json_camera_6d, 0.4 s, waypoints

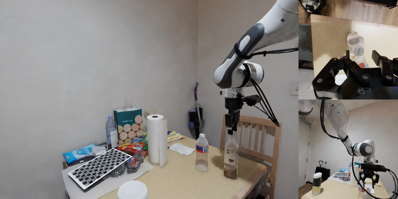R 411 156 713, 4 99 12, -71 12 -69, 60. Camera 515, -4 -99 -14
{"arm": {"position": [0.411, 0.156, 0.713], "rotation": [0.698, 0.060, -0.713, -0.715, 0.117, -0.690], "gripper": 0.060}}

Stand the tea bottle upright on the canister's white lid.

{"arm": {"position": [0.413, 0.184, 0.718], "rotation": [0.701, 0.069, -0.710, -0.712, 0.133, -0.690], "gripper": 0.056}}
